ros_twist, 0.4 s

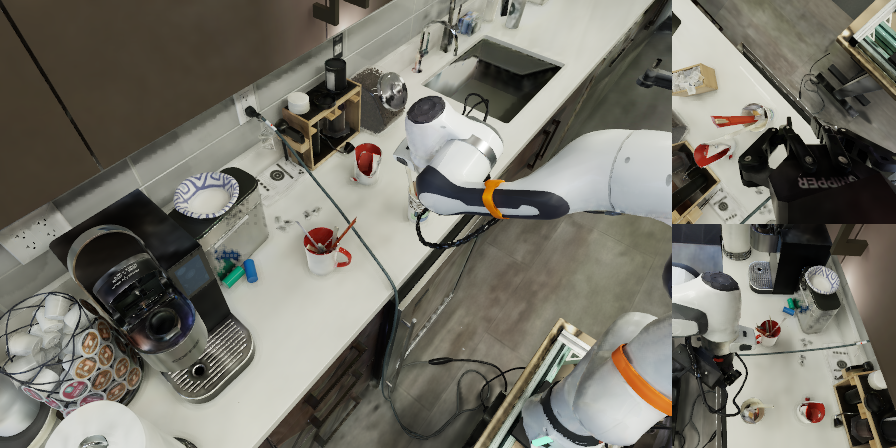R 477 -143 212, -9 -33 -94, -74 65 -16, 39. Camera 187 525 999, 43 -44 -79, -72 -69 -1

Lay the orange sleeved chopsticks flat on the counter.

twist: {linear: {x: 0.134, y: -0.062, z: 0.058}, angular: {x: -0.66, y: 0.42, z: 0.86}}
gripper: {position: 0.040}
